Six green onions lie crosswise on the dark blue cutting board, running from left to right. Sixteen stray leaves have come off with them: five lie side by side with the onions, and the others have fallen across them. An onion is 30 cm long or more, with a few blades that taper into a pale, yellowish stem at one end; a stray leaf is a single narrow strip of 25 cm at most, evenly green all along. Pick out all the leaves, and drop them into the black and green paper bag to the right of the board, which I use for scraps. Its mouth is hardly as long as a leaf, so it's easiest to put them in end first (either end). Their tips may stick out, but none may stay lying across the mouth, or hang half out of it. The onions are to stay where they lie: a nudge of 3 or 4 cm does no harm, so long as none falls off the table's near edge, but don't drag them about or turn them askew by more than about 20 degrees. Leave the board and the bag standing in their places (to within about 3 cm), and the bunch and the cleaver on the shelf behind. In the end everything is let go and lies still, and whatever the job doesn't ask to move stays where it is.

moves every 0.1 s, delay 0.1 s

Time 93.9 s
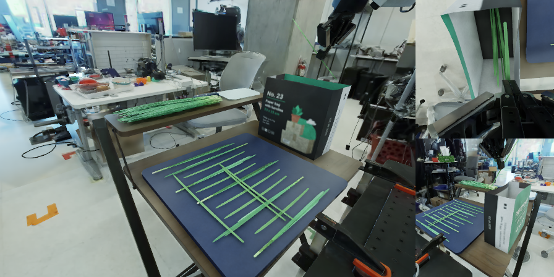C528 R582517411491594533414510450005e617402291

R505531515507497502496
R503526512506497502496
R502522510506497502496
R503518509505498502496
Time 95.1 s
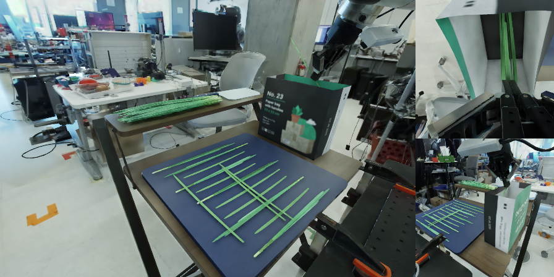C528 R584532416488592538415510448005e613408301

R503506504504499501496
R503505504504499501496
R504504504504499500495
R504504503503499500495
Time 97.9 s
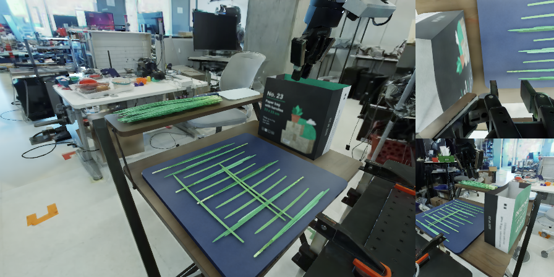C528 R558528385495599516418506442034e612402288

R480509461489503491500
R480512464490503491500
R479516467490503491500
R479521469489503491500
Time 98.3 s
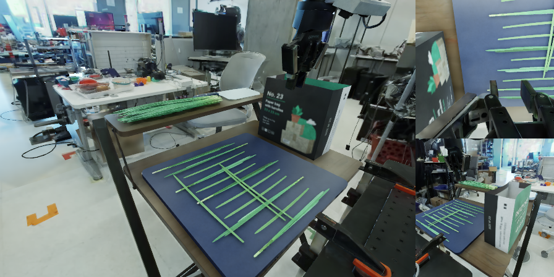C528 R552531374500600507419504441034e609402287

R478524470489503491500
R478526471489504491500
R478528472489504491500
R479530473489504491500
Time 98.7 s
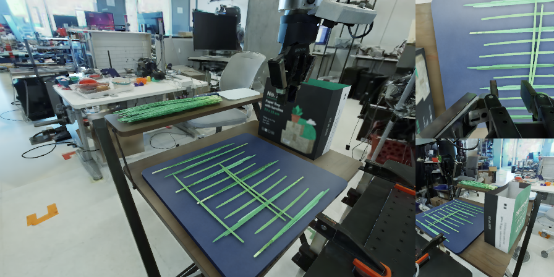C528 R545538364505600497420503440034e604405289

R479531474489503491500
R481533476490503491500
R481535478490503491500
R483538480490503492500
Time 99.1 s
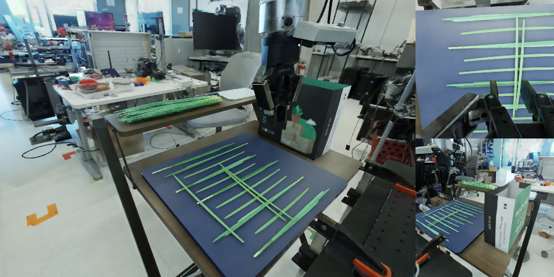C528 R538547355510599487420501440034e596410293

R484539482490504492500
R487542485491503491500
R489543487491503491500
R491545491492503492500
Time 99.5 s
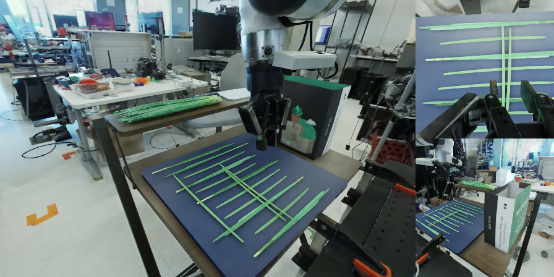C528 R534559348514597478420498440034e588417298

R492546493492503492500
R495544497494503493500
R497541499495502494500
R499529502497502495500
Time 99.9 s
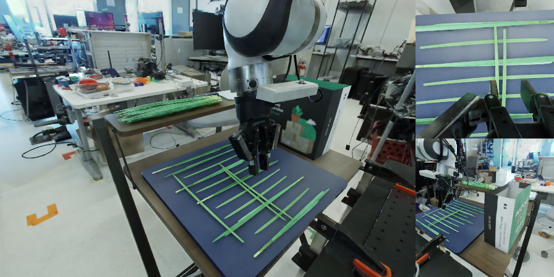C528 R531573345518594472420498440034e581426303

R500524504498502496500
R500519505499502497500
R500517505500502497500
R500516505500502498500
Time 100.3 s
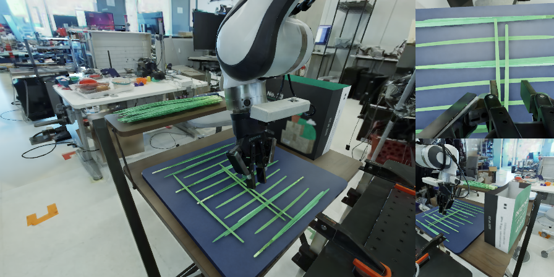C528 R531581344520593470420498441034e578433306

R499515505
R499514505
R500510505
R500509505
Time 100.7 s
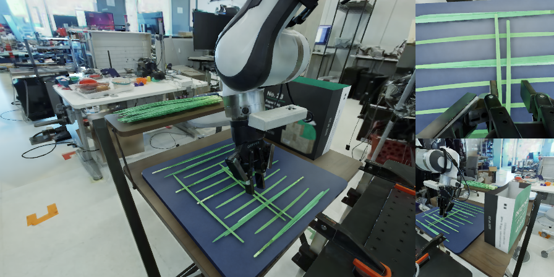C528 R531585344520593470419498441034e576435307

R500509505
R500508505
R500507504
R501506504
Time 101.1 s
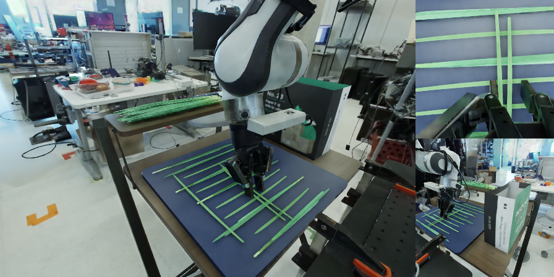C528 R531587344520593470419498441034e576437308

R501505504
R501504505
R500503505
R500502505
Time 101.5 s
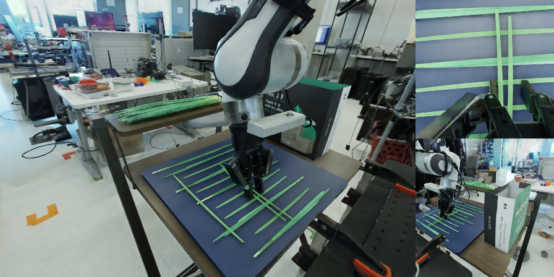C528 R531588344520593470419498441034e576438308

R500502505
R501502504
R501502503
R502501502
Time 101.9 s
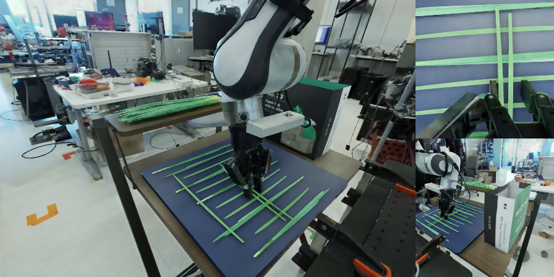C528 R531588345520593470419498441034e575438308

R502500501
R502499501
R502499500
R503499500
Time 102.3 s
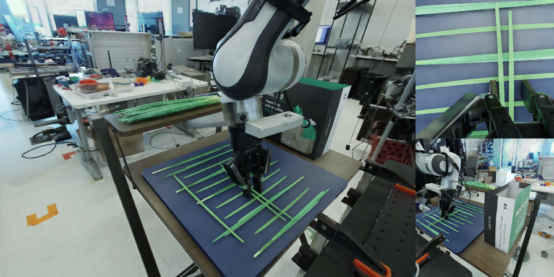C528 R531588345520593470419498442034e575439309

R503499500
R503499500
R502499500
R502499501
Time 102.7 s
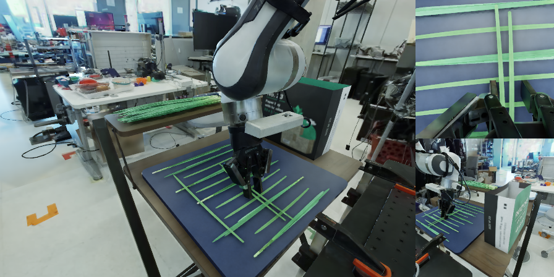C528 R531588345520593469418499442034e575439309

hold
hold
hold
hold
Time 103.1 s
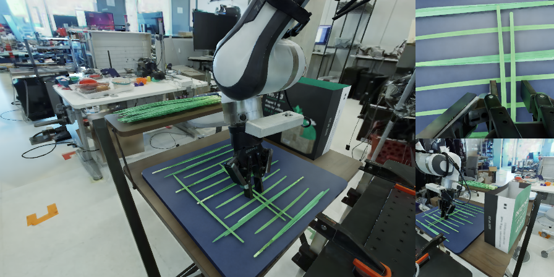C528 R531588345521593469418499442034e575439309

hold
hold
R500500499500500500466
R500500499500500500466
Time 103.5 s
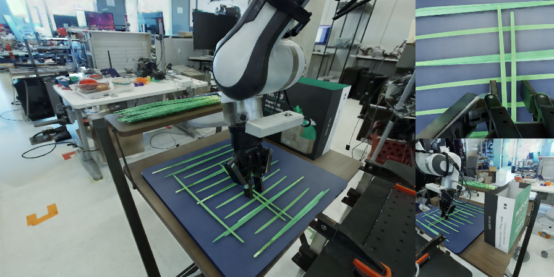C528 R531588346521593470419499442032e575439309

R500500499500500500469
R500500499500500500480
R501495500500500500489
R501491500500500500489
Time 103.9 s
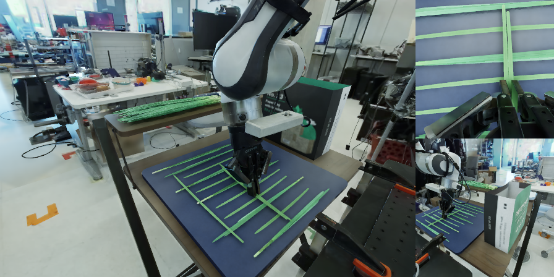C528 R531588345521593470419499442011e575438308

R504477504501500500489
R506464507
R512445515504500502490
R518431521507500504490
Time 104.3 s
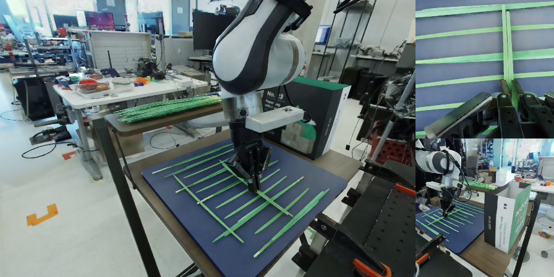C528 R531583348521593471419501442011e577435307

R526424525509501505490
R532422525510500506490
R536426526511500506490
R537431526511500507490
